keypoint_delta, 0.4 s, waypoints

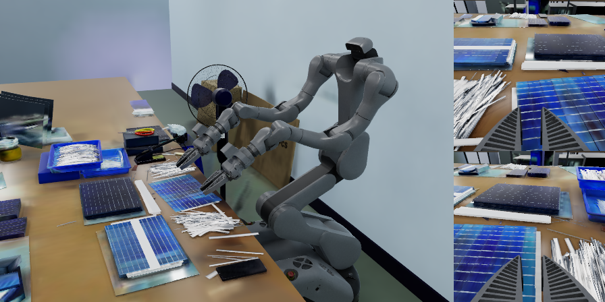R -215 759 1882, -69 55 -47, -56 0 83, 30. L -89 761 1621, -77 55 -32, -38 -1 92, 30. Base. Camera 820, 0 34 94, 100 0 0

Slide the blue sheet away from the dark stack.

R492506485513504492503504496 L494510508498500504502500496 B499499500
